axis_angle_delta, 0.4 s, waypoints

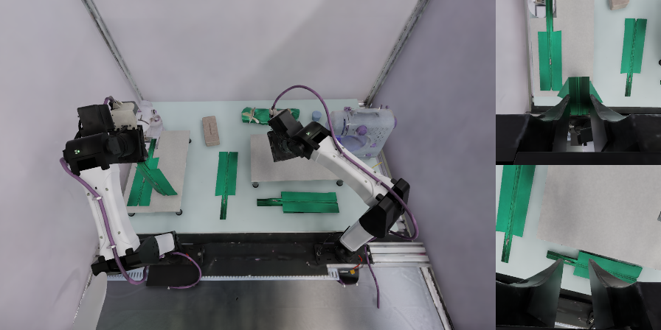R 292 -80 232, 55 15 -82, 27 -96 0, 35. L 224 352 352, 66 2 -75, 3 -100 -1, 25. Camera -183 19 958, 51 2 -86, 0 -100 -2

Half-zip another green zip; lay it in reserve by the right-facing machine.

right position: 0.0 0.0 0.0; gripper: 3.6
left position: 0.6 -0.1 0.0; rotation: -0.31 -0.79 -0.53 1.8; gripper: 1.3
